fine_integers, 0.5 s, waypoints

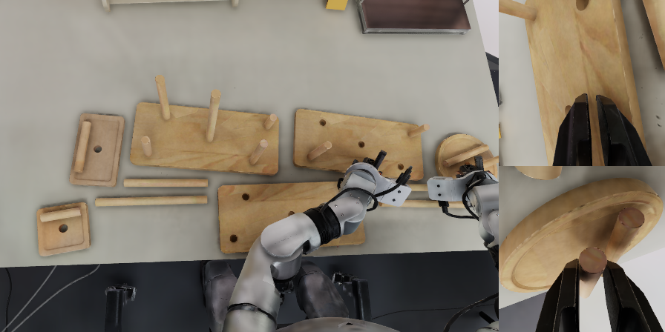R 339 -404 36, 52 -43 -73, 85 32 42, 14. L 351 -172 26, 54 -52 -66, -68 20 -71, 4. Camera 146 204 704, 26 -15 -95, 0 -99 16
33928,-40403,3566,14979,18680,-173,1444,35052,-17187,2625,-14509,22787,-11864,442

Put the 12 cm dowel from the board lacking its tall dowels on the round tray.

34133,-40161,2946,14810,18776,-152,2944,35081,-17207,2629,-14487,22783,-11882,1949
